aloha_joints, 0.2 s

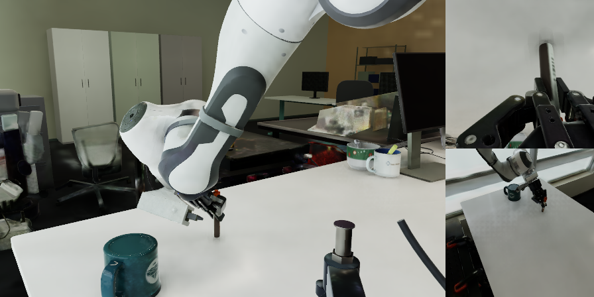R joints 30 53 -17 -85 -37 128 118, 710 67 63, 17 -62 -76, 96 27 -1, 17. Camera 12 531 408, 80 -56 -21, -57 -82 0
[0.517, 0.928, -0.292, -1.483, -0.644, 2.226, 2.053, 0.20]

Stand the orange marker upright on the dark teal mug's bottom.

[0.552, 0.785, -0.292, -1.567, -0.659, 2.187, 2.010, 0.00]
